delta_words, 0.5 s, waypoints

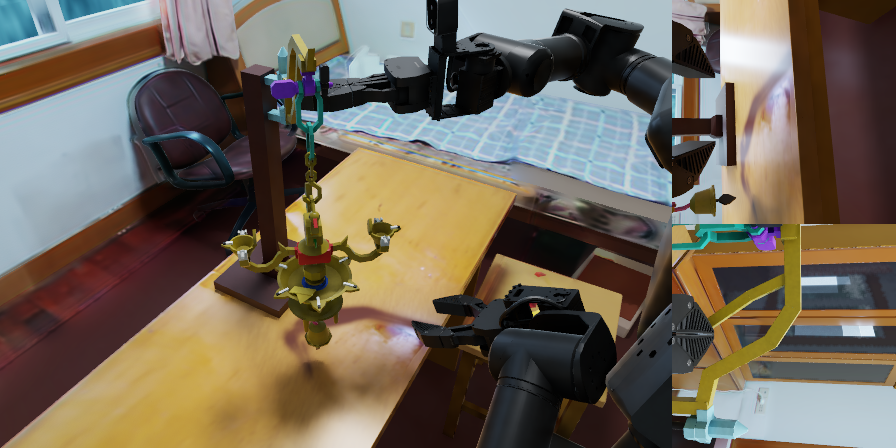R -41 290 673, -98 9 -16, -16 0 99, 0. L 162 659 586, -63 50 60, -68 3 -73, 60. Camera 760, 0 61 79, 100 0 0

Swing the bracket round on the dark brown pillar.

R left 30 up 1 near 9 cw 6 L right 0 open 1
